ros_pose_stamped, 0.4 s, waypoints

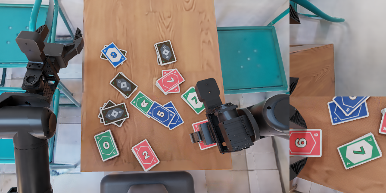R 235 -186 44, 0 0 -100, 25 -97 0, 53. L 578 232 118, 94 -15 -29, -15 -99 1, 94. Camera 189 -1 750, 24 -1 -97, -4 -100 0
right_pose: {position: {x: 0.2353, y: -0.1857, z: 0.0444}, orientation: {x: 0.992, y: 0.124, z: 0.001, w: 0.002}}
right_gripper: {position: 0.0527}
left_pose: {position: {x: 0.5775, y: 0.2320, z: 0.1181}, orientation: {x: 0.802, y: -0.058, z: 0.592, w: 0.052}}
left_gripper: {position: 0.0944}

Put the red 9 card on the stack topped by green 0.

right_pose: {position: {x: 0.2263, y: -0.0283, z: 0.0528}, orientation: {x: 0.989, y: 0.149, z: 0.000, w: -0.002}}
right_gripper: {position: 0.0500}
